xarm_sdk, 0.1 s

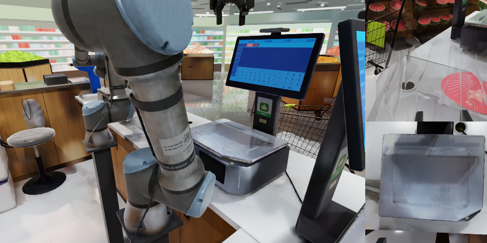R 336 -302 576, 17 11 -98, 10 -99 -10, 87. L 313 572 241, 53 -78 -34, -83 -56 1, 36. Camera -193 -830 522, 51 79 -35, 84 -55 -1
right.set_servo_cartesian([336.0, -301.9, 576.2, -174.3, -10.6, 4.8])
right.set_gripper_position(846)
left.set_servo_cartesian([313.5, 572.3, 240.7, 178.5, -69.9, -54.2])
left.set_gripper_position(352)

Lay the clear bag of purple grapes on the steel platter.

right.set_servo_cartesian([327.0, -323.2, 586.1, -172.4, -12.1, 5.4])
left.set_servo_cartesian([315.0, 568.9, 241.6, 178.5, -69.9, -54.5])
left.set_gripper_position(348)
